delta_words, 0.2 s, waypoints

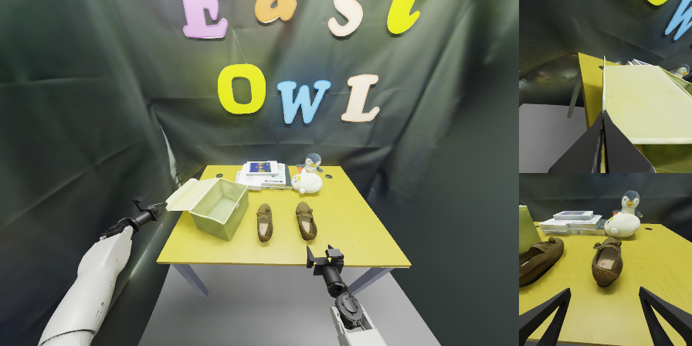R 253 633 292, -4 21 98, 100 0 4, 89. L -502 608 508, 39 19 90, 87 -39 -29, 1. Base. Camera 739, 0 61 79, 100 0 0

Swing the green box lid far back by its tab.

R right 0 L right 4 down 8 tipright 2 close 1 B500500500
